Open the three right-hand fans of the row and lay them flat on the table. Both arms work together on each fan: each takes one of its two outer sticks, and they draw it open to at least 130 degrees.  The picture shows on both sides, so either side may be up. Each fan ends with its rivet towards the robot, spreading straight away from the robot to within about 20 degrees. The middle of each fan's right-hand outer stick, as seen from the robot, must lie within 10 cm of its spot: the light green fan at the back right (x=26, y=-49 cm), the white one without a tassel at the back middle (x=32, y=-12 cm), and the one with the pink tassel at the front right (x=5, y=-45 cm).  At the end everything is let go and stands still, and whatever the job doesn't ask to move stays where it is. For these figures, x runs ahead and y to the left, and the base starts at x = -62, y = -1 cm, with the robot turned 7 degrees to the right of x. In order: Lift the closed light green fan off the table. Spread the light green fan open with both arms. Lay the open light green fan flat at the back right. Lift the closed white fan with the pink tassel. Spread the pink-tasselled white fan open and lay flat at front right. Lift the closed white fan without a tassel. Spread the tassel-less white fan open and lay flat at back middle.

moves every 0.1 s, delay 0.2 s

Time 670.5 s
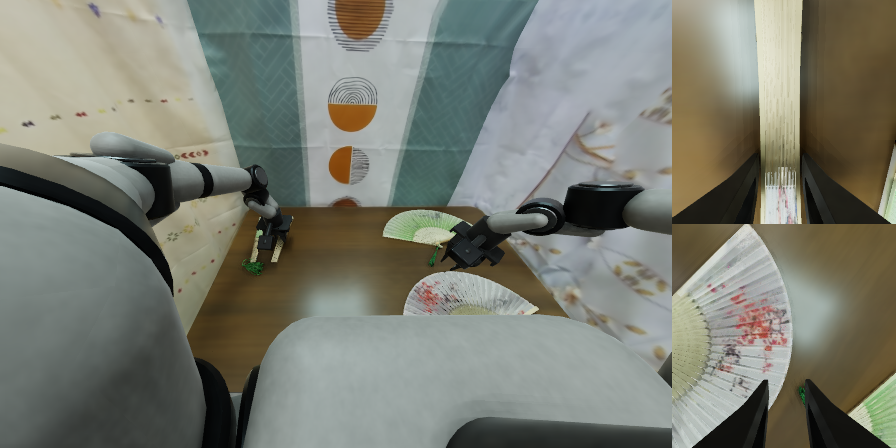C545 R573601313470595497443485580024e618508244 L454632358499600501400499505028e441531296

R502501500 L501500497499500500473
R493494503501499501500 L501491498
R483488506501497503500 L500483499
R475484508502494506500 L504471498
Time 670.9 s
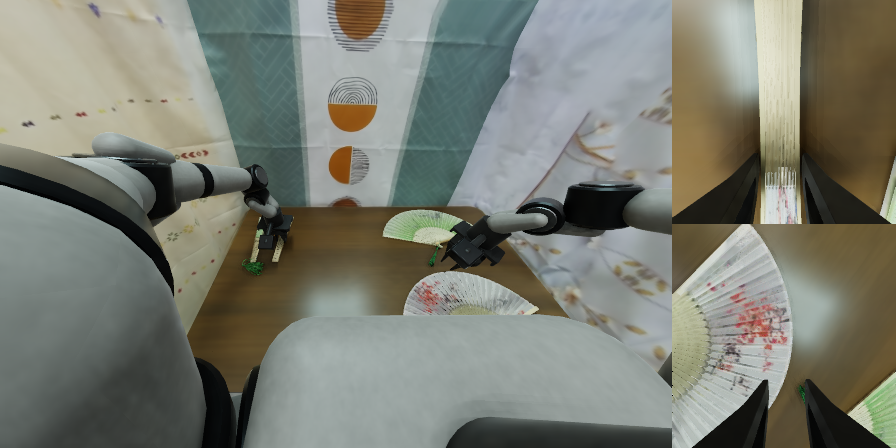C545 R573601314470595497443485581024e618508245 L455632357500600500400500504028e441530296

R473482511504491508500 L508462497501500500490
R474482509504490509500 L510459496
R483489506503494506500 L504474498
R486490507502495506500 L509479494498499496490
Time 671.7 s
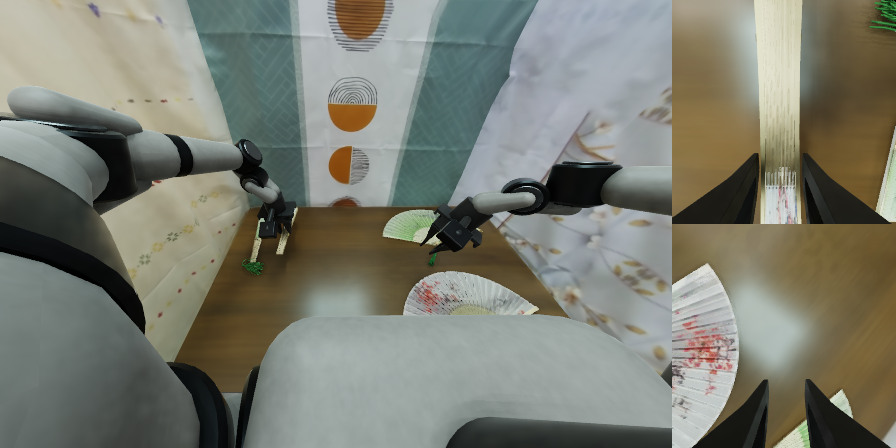C545 R555590319454589496433468567024e618510251 L466612352513599495401513501028e439520292

R480487507502492508500 L519479487495498492490
R474483510503491510500 L524473485494498489490
R483490505502495506500 L514481492497499494490
R484491504502494506500 L514483491497498494490
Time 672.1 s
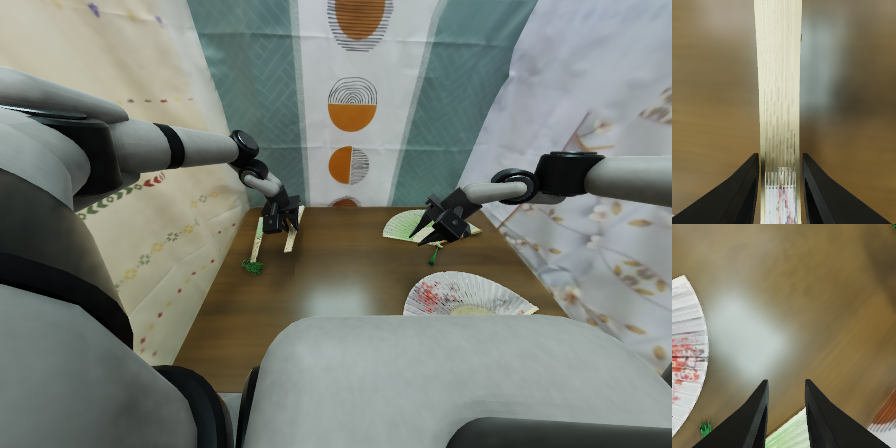C545 R548585322446584494430460559024e618512256 L474605347525596488403524497028e439517290

R480487506502492508500 L520480487495497491490
R474483509503491510500 L525473486495498489490
R482490505502494506500 L514481492498499494490
R483491505502494506500 L513482490497499494490
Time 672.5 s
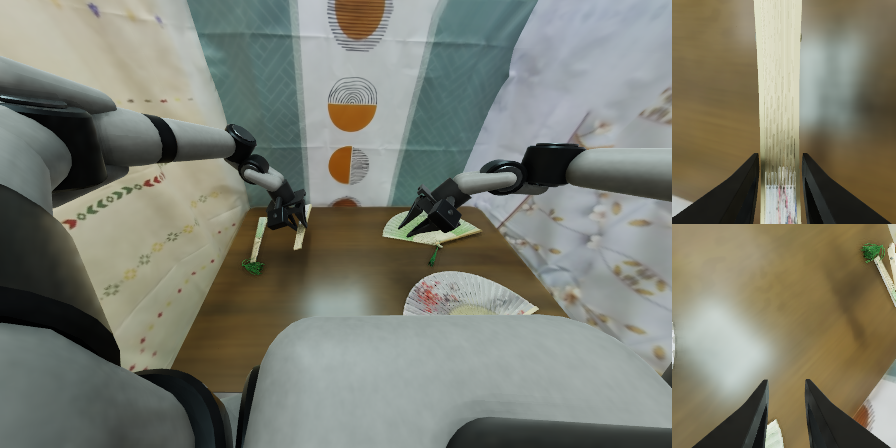C545 R540580324440579491429452551024e618515261 L482598343537591484407536492028e439514288

R480487507502493508500 L519479487495498492490
R475483509503491510500 L525473485494498489490
R483490504502494507500 L515482491497499494490
R483491504501494507500 L514483490497499494490
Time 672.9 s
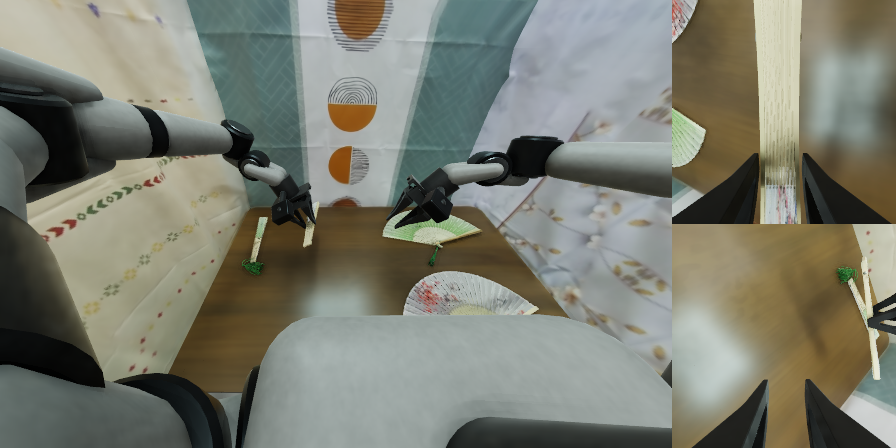C545 R533575327434574488429444542024e617518267 L490590338548585479412546486028e439511286

R480487506502493508500 L519479487496497491490
R474483509503491509500 L526473485495497489490
R483489504502494506500 L515481492497498493490
R483491504501495505500 L509488496499499496490
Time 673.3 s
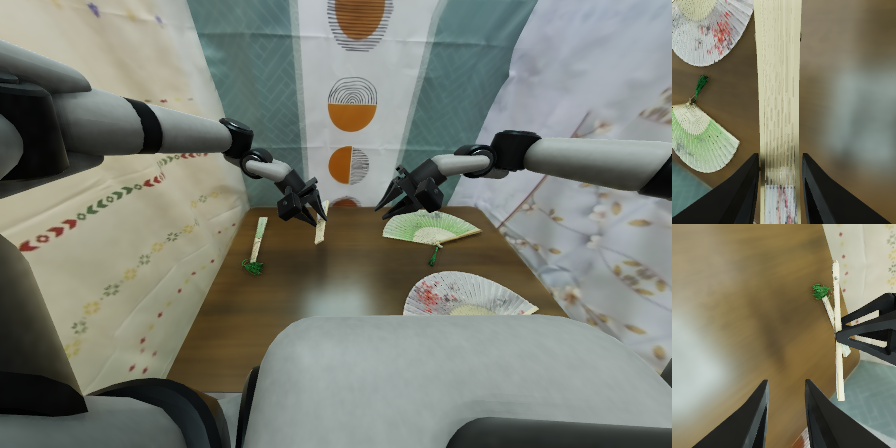C545 R525570329428568484432435534024e615522274 L497583333558577475419555481028e439509284

R482489505501495506500 L507490496499499497490
R479486506502494506500 L509489495499499497490
R483489504501495505500 L507490497499499497490
R488492503501496503500 L505493498
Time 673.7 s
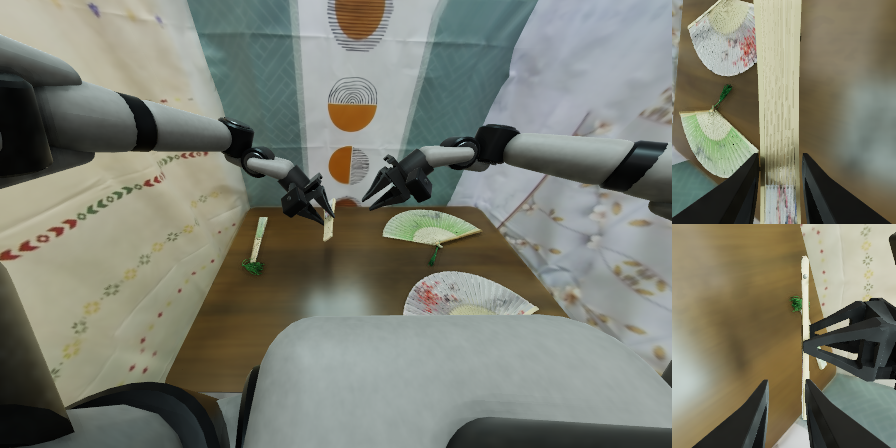C545 R519566331425563480434430528024e613525280 L501579331562574474422559479028e439507283

R492499505 L504494497
R495504506 L505493497
R497506506 L505493498
R498505505 L503495499
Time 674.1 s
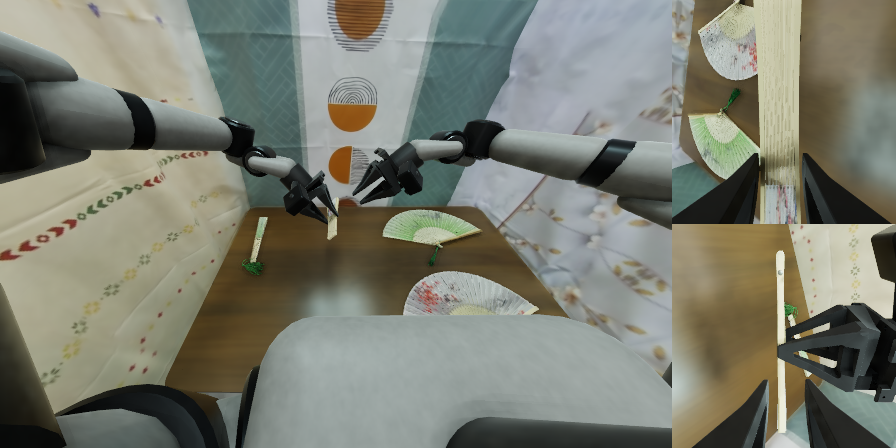C545 R515564333424561478435428526024e611527284 L503577330564572474423560478028e439506283

R499504505 L501497499
R499504504
R499505503
R498504504
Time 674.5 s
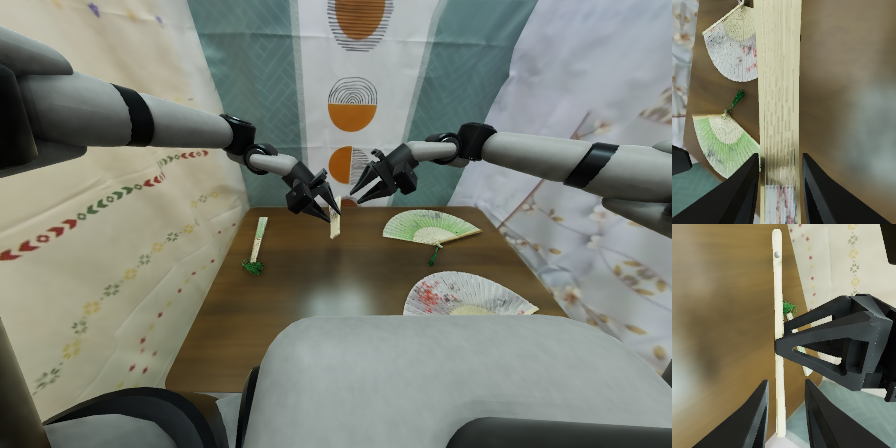C545 R514566335424561478435428526024e609529286 L504576330564572474423560478028e439505282

R499503504
R500502502
R501502501
hold
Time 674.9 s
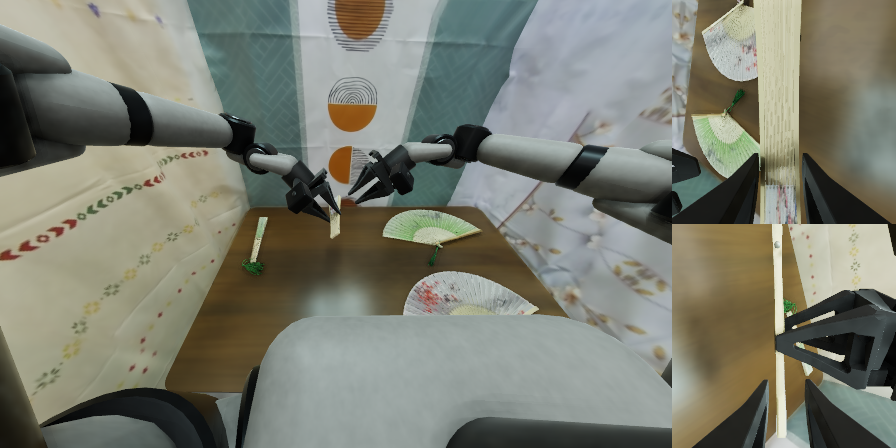C545 R513567336424561478435428526024e609530287 L504576330564572474423560478028e439505282

hold
hold
hold
hold
hold
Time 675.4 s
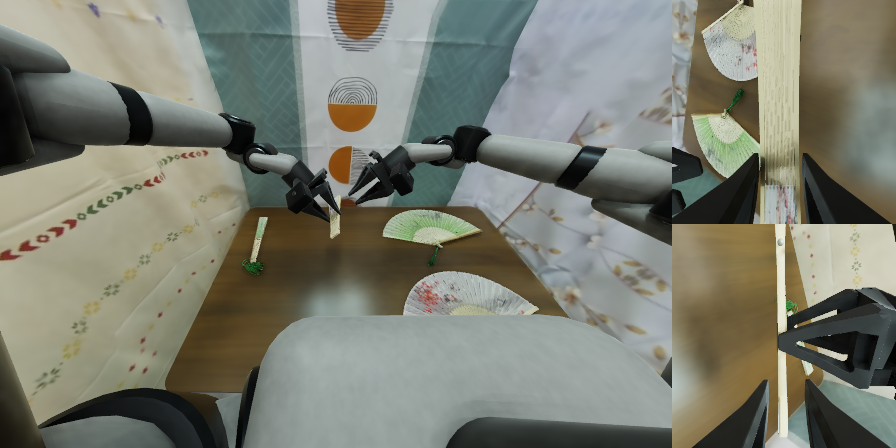C545 R513567336424561478435428526024e608531287 L503576330564573474423560478028e439505282

hold
R494509509
R488516517
R488515513
R489512508499500501500
R491509510
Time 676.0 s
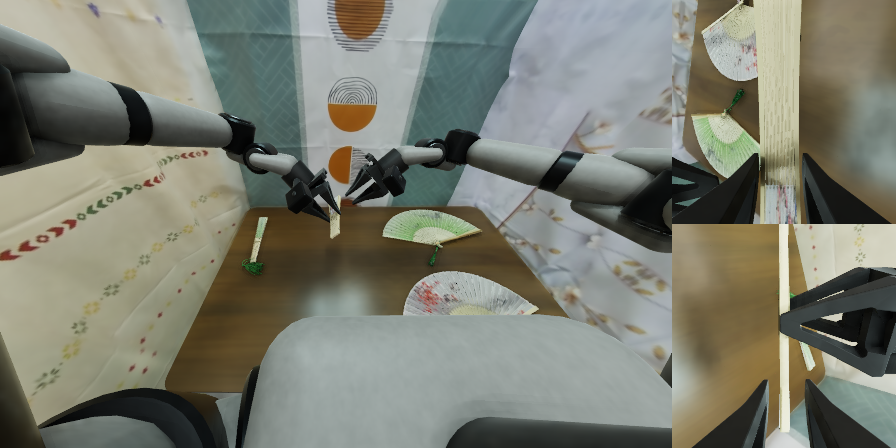C545 R510572341424561478435428526024e606535291 L503576330564573474423560478028e439505282

R492509512
R492509508
R495505505
R496504504
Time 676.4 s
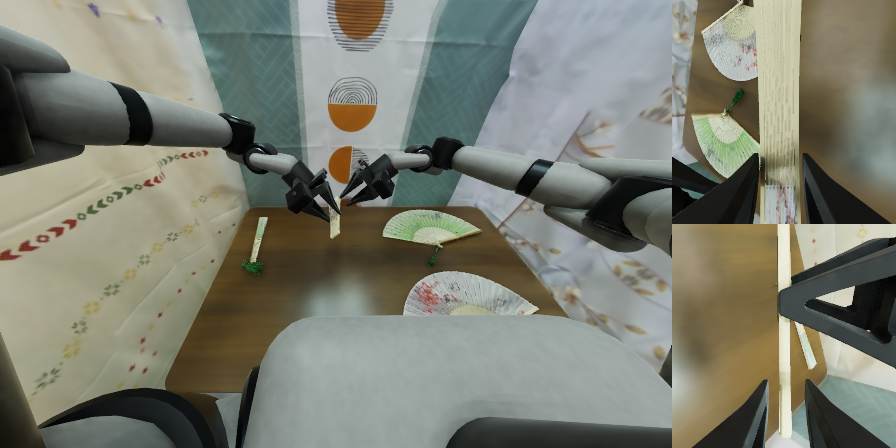C545 R508576345424561479435428526024e602539294 L503576330564573474423560478028e439505282

R497503504
R497503504
R497503503
R497503503
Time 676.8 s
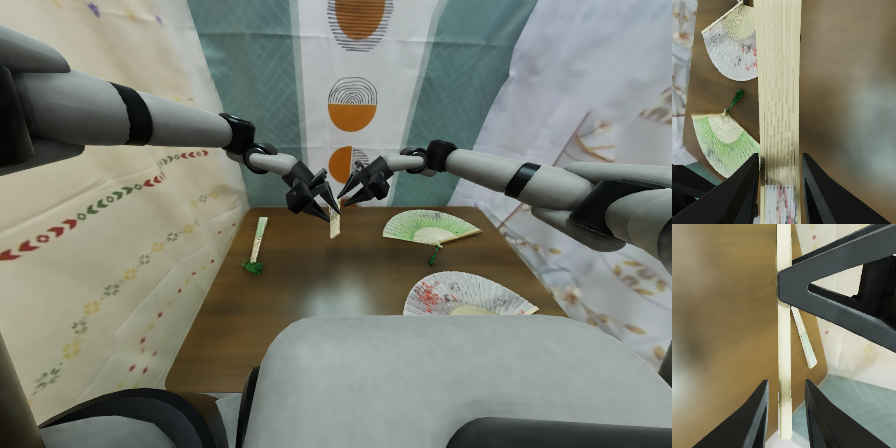C545 R506578346424561478436428526024e600541296 L503576330564573474423560478028e439505282

R498502501
R498501502
R498501503
R499501502
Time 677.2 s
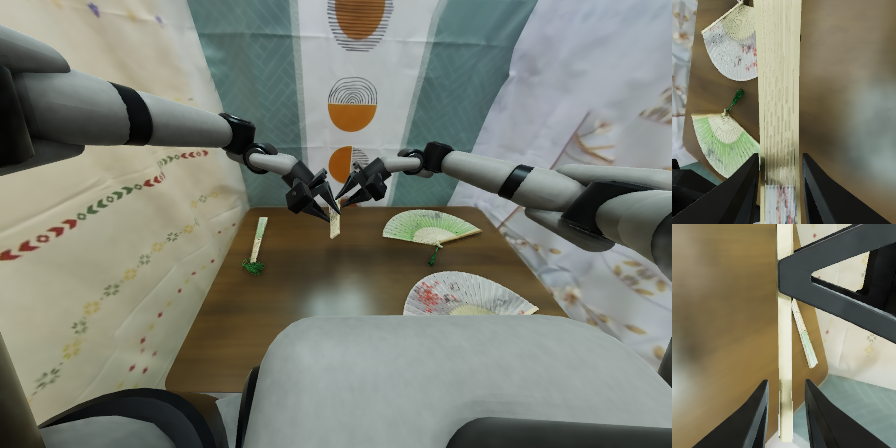C545 R505579347424561478436428526024e599542296 L503576330564573474423560478028e439505282

hold
R500500500500500501476
R500500500500500501476
R500499500500500501489
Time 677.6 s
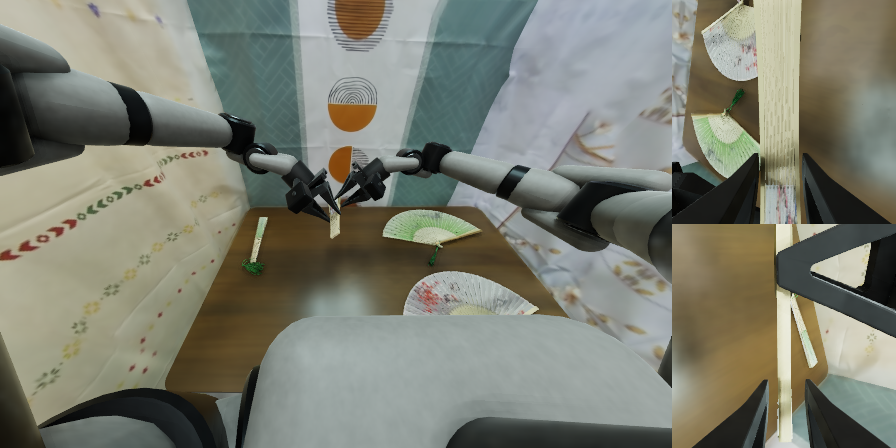C545 R505579348424561478436428526017e599543297 L503576330564573474423560478028e439505282

R499498500500500501491
R499498500500500501491
R500498500500500501491
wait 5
L500500499499500499517
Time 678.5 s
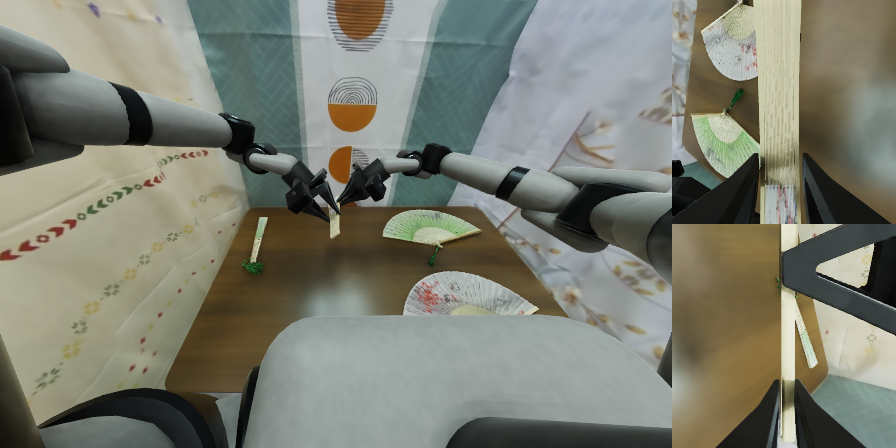C545 R505580348423560478436428526009e599543297 L503576330564573475423560478028e439505282

L500499500500500499517
L500499500500500499516
hold
hold
hold
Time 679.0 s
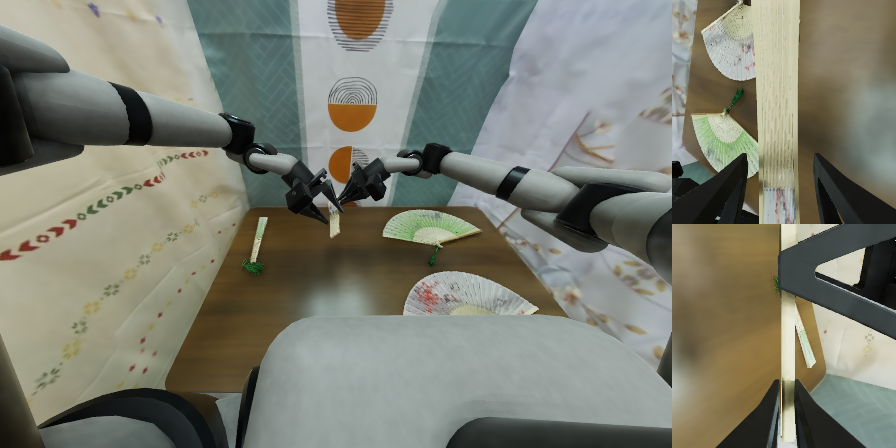C545 R505579348423560478436427526009e599543297 L503576330564573475423560478043e439505282

hold
L495493503500499499500
R500499500 L490487505499499498500
R503499499496502504491 L488485512496496492500
